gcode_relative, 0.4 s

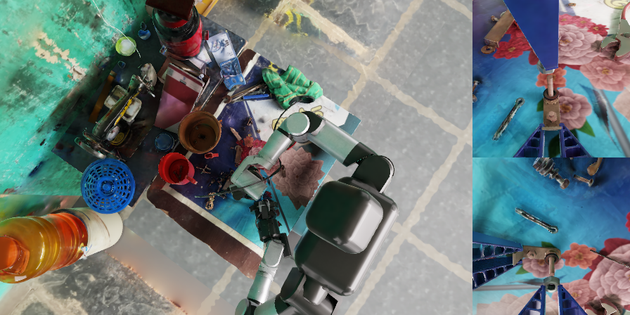R 284 -36 59, -9 -10 -99, 77 -64 0, 12. L 256 -9 11, 61 -70 -38, -76 -65 0, 15. Camera 328 72 1501, 6 -10 -99, -85 -52 0

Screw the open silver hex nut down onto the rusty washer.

T1 G91 G1 X1.0 Y-1.3 Z-6.0 A0.0 B0.0 C0.0 S0.0
T2 G91 G1 X0.0 Y0.0 Z0.0 A0.0 B0.0 C0.0 S0.0
